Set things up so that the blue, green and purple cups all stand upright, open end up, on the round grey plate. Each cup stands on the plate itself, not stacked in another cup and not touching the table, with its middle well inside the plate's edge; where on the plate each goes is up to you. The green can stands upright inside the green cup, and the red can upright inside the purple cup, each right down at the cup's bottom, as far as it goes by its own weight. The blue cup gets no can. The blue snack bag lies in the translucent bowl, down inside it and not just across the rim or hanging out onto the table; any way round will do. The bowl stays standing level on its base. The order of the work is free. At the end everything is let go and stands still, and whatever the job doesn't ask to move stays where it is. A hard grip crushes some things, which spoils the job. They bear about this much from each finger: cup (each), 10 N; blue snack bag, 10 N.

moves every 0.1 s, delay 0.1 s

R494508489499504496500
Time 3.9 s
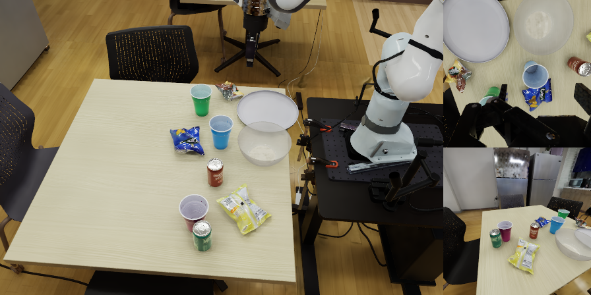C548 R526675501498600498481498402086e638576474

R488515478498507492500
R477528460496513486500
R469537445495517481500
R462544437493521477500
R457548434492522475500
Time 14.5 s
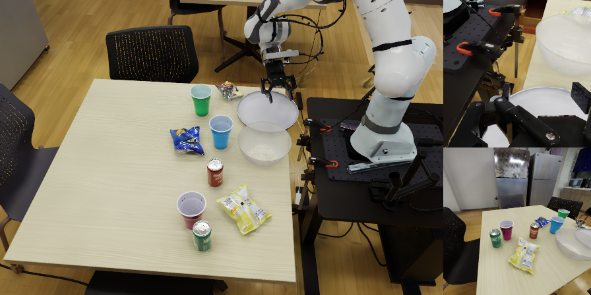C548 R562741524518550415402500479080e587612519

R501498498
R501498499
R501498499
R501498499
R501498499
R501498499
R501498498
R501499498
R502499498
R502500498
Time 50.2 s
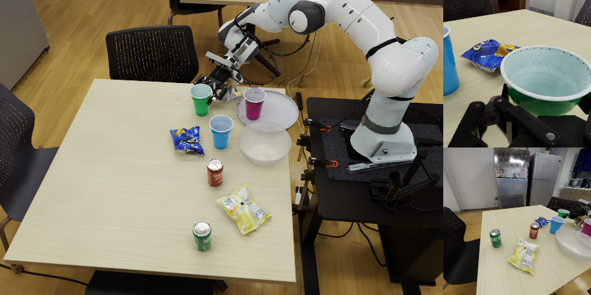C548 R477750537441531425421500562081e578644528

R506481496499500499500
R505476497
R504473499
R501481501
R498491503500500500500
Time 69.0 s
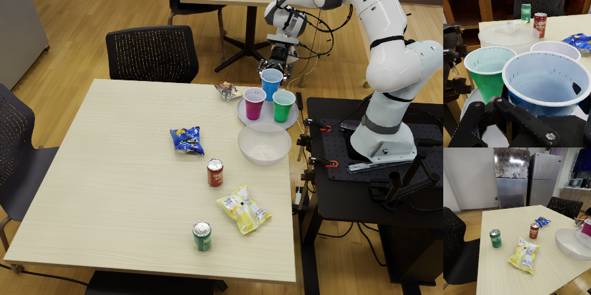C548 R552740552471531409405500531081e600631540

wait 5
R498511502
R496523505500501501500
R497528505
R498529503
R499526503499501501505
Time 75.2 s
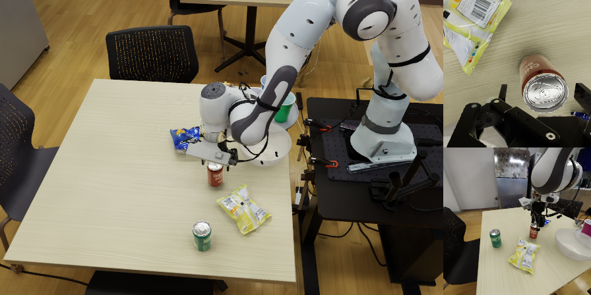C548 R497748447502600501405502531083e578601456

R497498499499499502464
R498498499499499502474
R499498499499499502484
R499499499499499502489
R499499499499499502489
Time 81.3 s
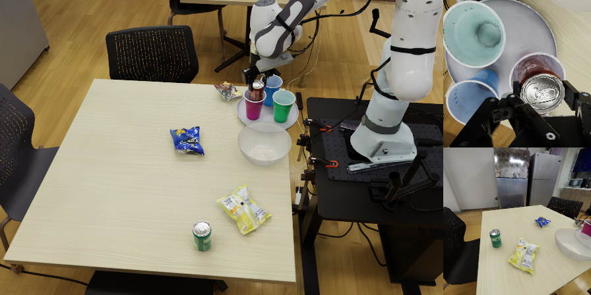C548 R537732533501600499412501452058e602584485

R494524505
R497515504
R500507502501499502490
R500503502501499502514
R499500502501499502507
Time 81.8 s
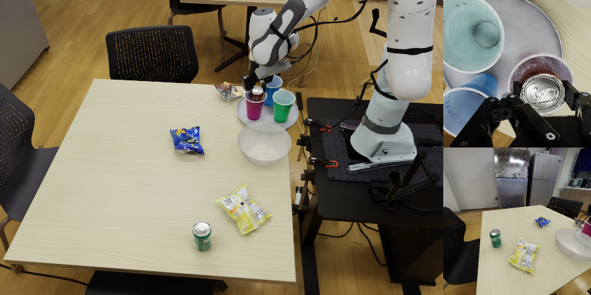C548 R537737533502600499412501452058e597587486

R499500502501499502507
hold
R502502501
R502502500
R503502500
R503502500
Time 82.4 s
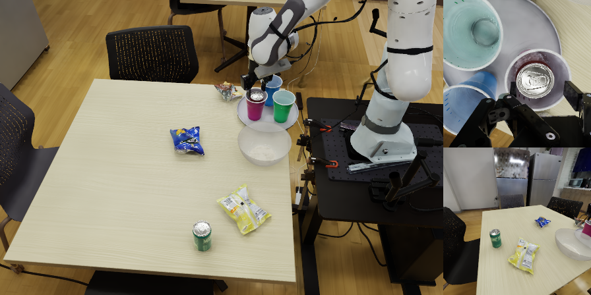C548 R536737534501600499412501452064e597587486

R503502500
R503502499
R502501499
R501484499500500500522
R500468499500501500522
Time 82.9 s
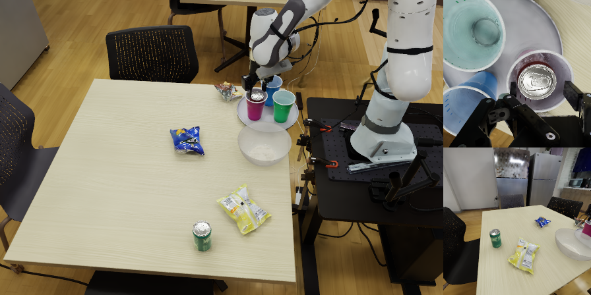C548 R536738534500600500413500451067e599586485

R492458478500500500519
R487453453499500499509
R481465425
R479479409
R479492404
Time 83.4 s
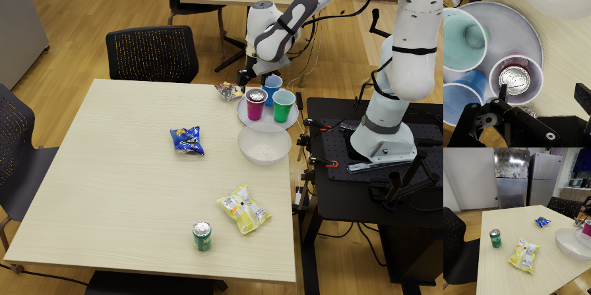C548 R529726520498600500414498450086e605582481

R479500405
R478503408500501497500
R476503411
R474504413501501498500
R471506415
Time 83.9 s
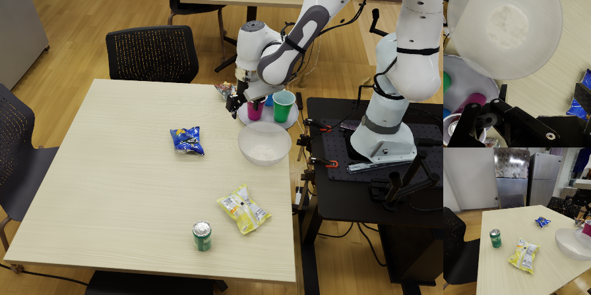C548 R521726483499600498414498449086e605582473

R467507416502501498500
R465509415503501498500
R464511415503501498500
R464512414503501497500
R464512413503501496500
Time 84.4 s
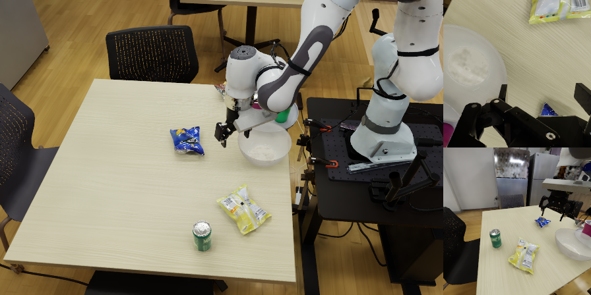C548 R510727450497600497415496448086e599585463

R464512413503501496500
R464513413503501496500
R464513412503501496500
R464514412503501496500
R463514412504501497500
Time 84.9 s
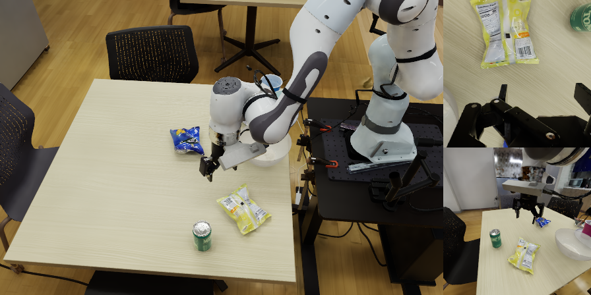C548 R499729417498600496416496446086e590593452

R465514417504501497500
R467515422504501497500
R472514439504501497500
R477513453504502497500
R484511474505502498500
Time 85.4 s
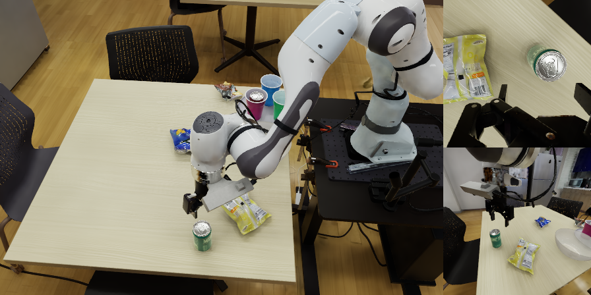C548 R490731389498600496416496445086e582603441

R490509487505502498500
R495507496505502498500
R498505499504502497500
R500504500504502497500
R501504500504502498500
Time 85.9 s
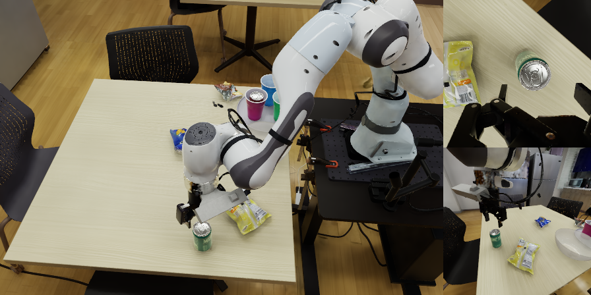C548 R487732386499600497416497445086e579608438

R500504500503502498500
R501504499
R501503499
hold
hold
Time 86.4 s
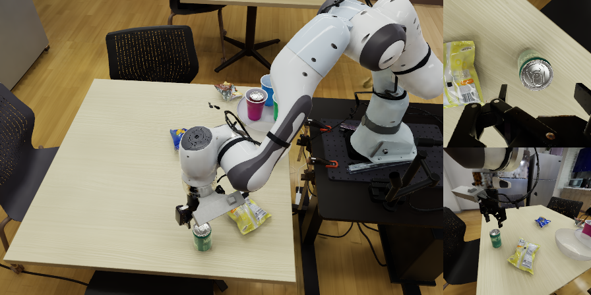C548 R487733386501600500415500447086e579609437

hold
R501498500
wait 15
R502500501
R498514499501500501500
R495528496
R494536495
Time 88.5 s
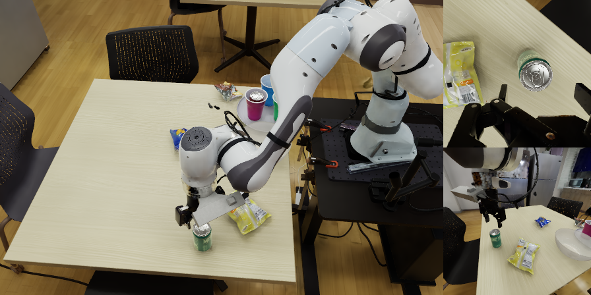C548 R488734386501600500415501447086e578610437

R492543493499500501500
R489542493
R487539493498500503500
R488526494498500503500
R491515496
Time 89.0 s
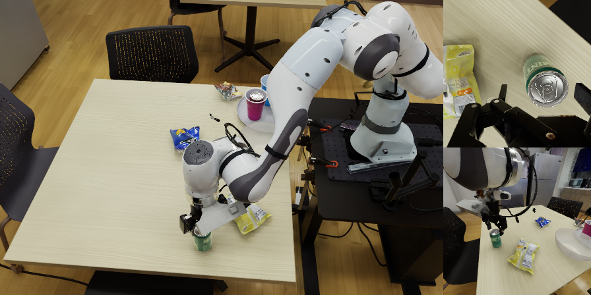C548 R489745387502600501416502446086e576614435

R491508496499500502461
R490505495499500502461
R490505495499500502464
R491506496499500502474
R492507497499500502484
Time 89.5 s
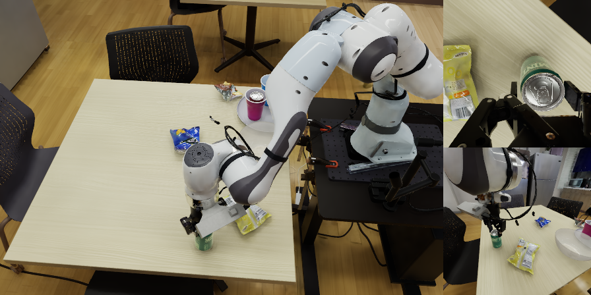C548 R489746386502600501416502446057e575615435

R493507497499500502490
R493507497499500502490
R493507497499500502490
R493507497
R494507497
R495507498
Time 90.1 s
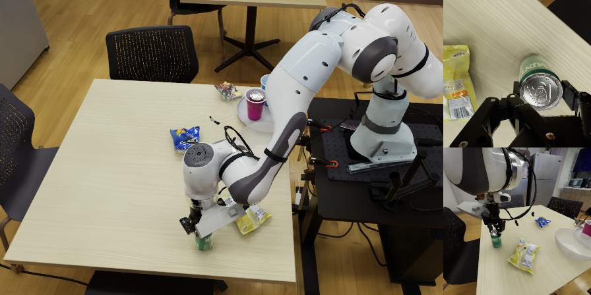C548 R488746386501600500416501446057e575616435

R496507499
R497500499
R498493500
R499478501500499500490
R500463501500497500490
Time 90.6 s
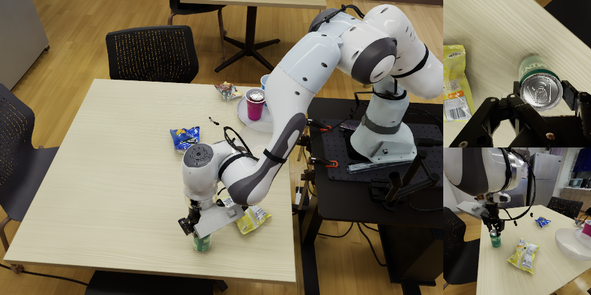C548 R487746385500600500416500446057e576615435

R507441514500493499490
R516421528500490499490
R533423554501488498490
R550432577502488497490
R565448593502487496490
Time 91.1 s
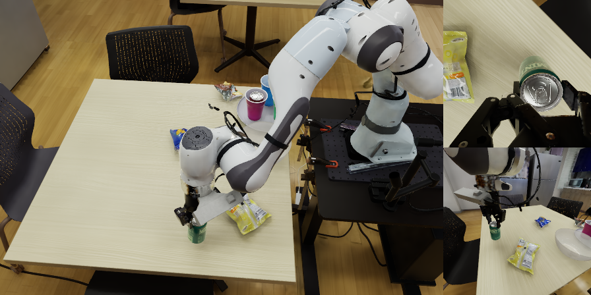C548 R486731392497600498421497439057e580607440

R572461599502487496490
R574467598501487498490
R573469596500486499490
R573469593500486500490
R572469591500486500490
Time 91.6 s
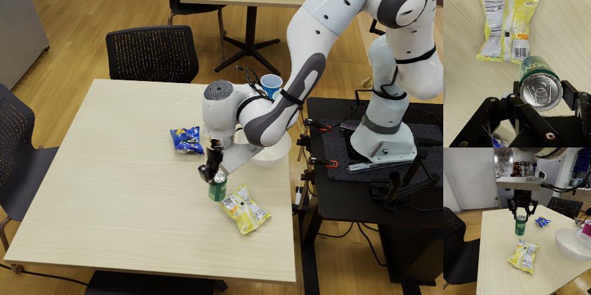C548 R503725426501600500431501428057e593590455

R571468589499486500490
R569469587499486500490
R568469586499486501490
R567470585499487501490
R567471583498487502490
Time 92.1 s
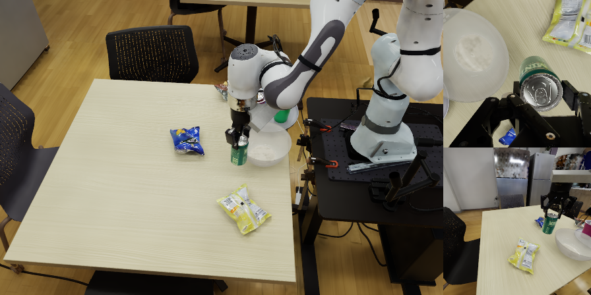C548 R521720459502600501442502418057e610580468

R566472581498486502490
R565473579498486502490
R564474577498486502490
R564475575498486501490
R564476574498486501490
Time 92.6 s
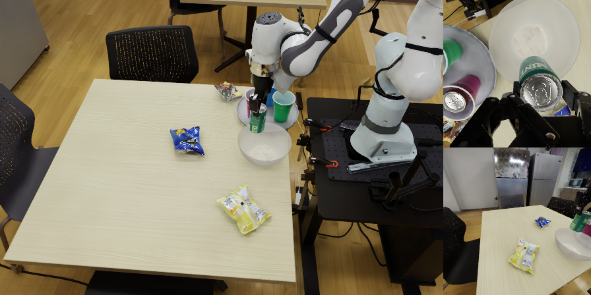C548 R538715492500600502455502411057e628576477

R563476572497486500490
R562477571497486500490
R559478567497487500490
R555479562497487500490
R544492543497490500490
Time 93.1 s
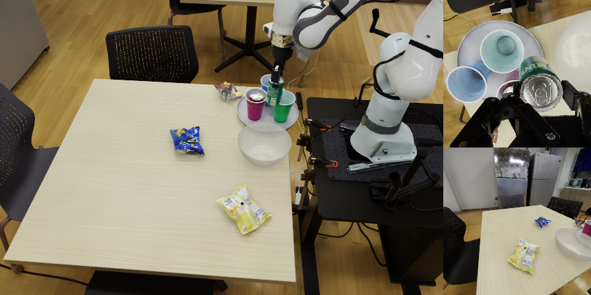C548 R556710524500600502468502405057e642577482

R532504526498492500490
R520505508498495500490
R511503499499496500490
R507501495499497500490
R506499494
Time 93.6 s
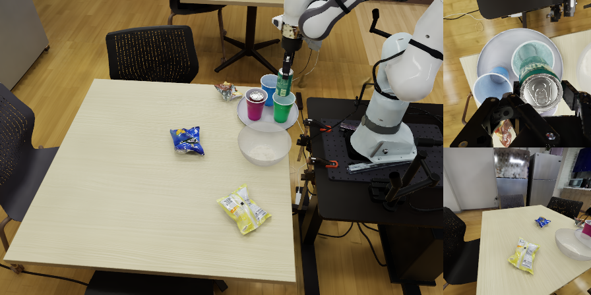C548 R563712532501600501473501404057e645577483

R505497494
R505497494
R504496494
R504496494
R503495495
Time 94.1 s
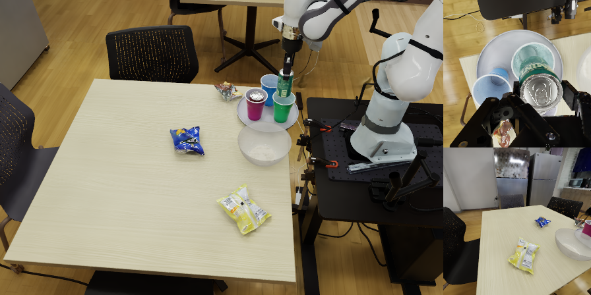C548 R564712531501600501475501403057e645577483

R503496496
R503497498
R503498499
R502499500
hold
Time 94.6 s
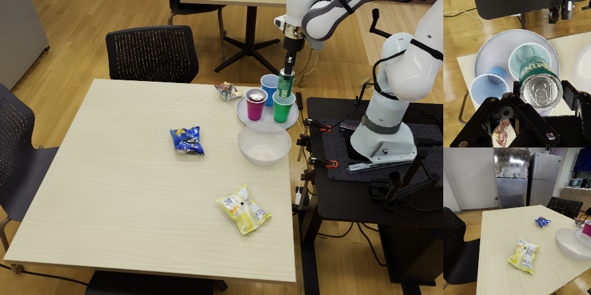C548 R564711530499600500475500403057e648577482

hold
hold
hold
R499501502
R499500502
R499500502
R499500502
R499500502
R499500502
R499501502
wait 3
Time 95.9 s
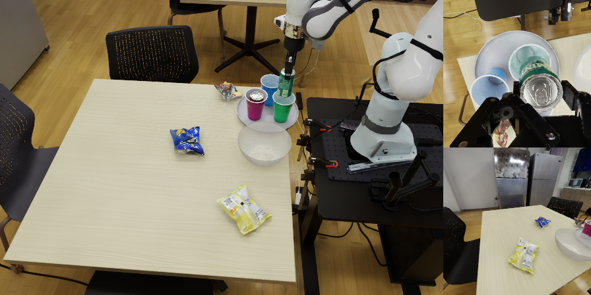C548 R564711530500600500475500403057e648577482

hold
hold
hold
hold
hold
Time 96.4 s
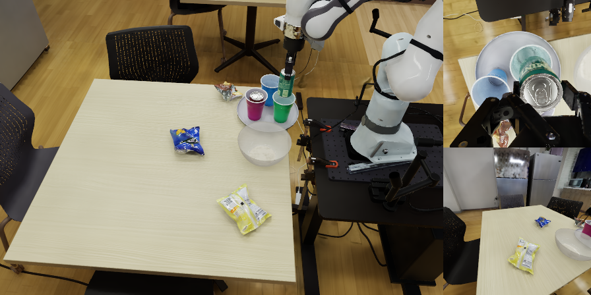C548 R565712530501600500475500403057e645577483

hold
R497514498499500501490
R496530498499499502490
R496542498
R498551499
R501553500501501500490
R502553502
R501545504503501499490
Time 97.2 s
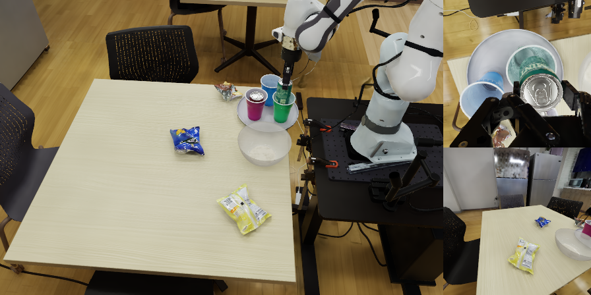C548 R563726529499600498476498403057e631577485

R500537506503500499490
R500530507503500499490
R500524508
R500515506
R502507503502501501490
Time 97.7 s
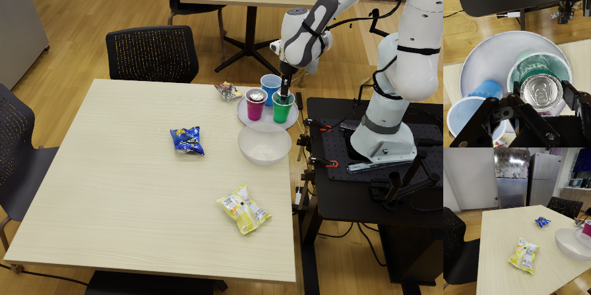C548 R564737530501600499476499403057e614580484

R502502502501501501514
R501499501501502502507
R500498501501502502507
hold
R502499500
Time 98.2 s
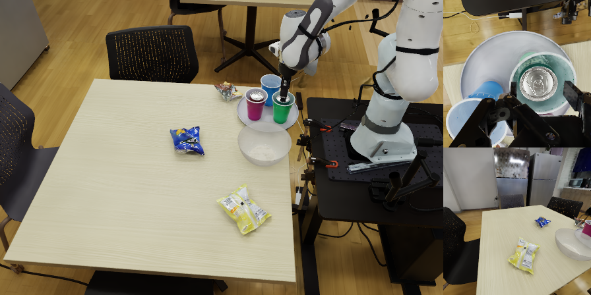C548 R564738530502600499476500403064e611580484

R502499500
R503500499
R503500499
R503500498
R503500497
